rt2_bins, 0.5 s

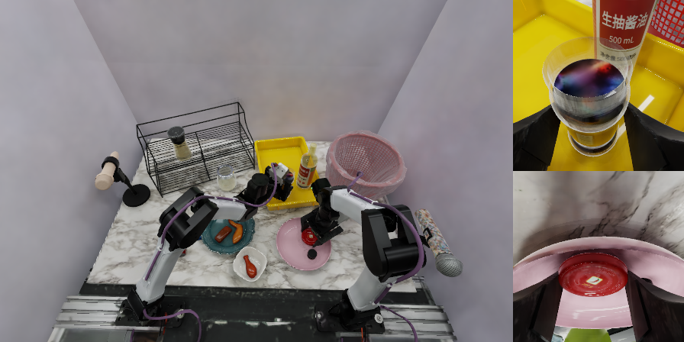R 257 -219 18, -2 0 -100, -85 -52 2, 66. L 461 -127 81, 72 -68 -16, -69 -73 0, 65. Camera -104 -24 846, 63 1 -78, 2 -100 0

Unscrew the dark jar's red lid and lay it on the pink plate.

0 127 128 128 128 128 127 32 128 128 129 128 128 128 1
